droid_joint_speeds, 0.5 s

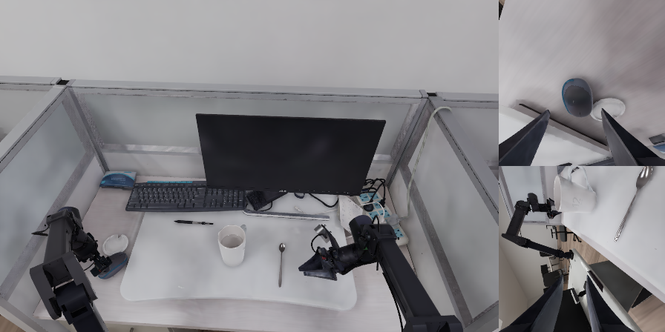R joints 8 99 86 -76 -60 -5, 297 -108 215, -13 85 -50, 15 -48 -86, 34. L joints 38 118 96 -66 7 -104, 334 530 68, 9 -9 -99, 62 78 -1, 79. Camera -114 0 1009, 70 7 -71, 11 -99 0

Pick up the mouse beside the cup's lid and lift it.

[0.00, 0.00, 0.00, 0.00, 0.00, 0.00, 0.61, -0.03, 0.02, -0.16, 0.21, 0.00, -0.30, 0.09]
